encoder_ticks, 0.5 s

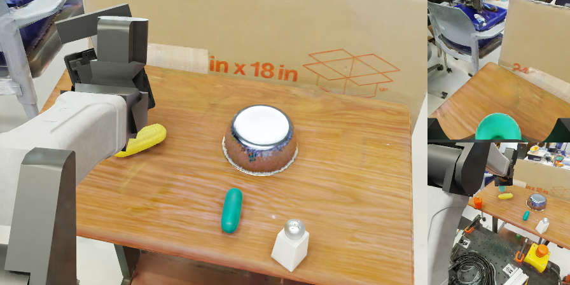R joints 9 129 96 -1 -23 -18, 579 149 69, 69 51 -51, 61 -79 4, 46. Camera 80 -147 639, 62 17 -77, 27 -96 0
2152,3511,3136,2041,1782,1848,46

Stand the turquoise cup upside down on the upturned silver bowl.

2154,3474,3287,1603,1870,1598,40
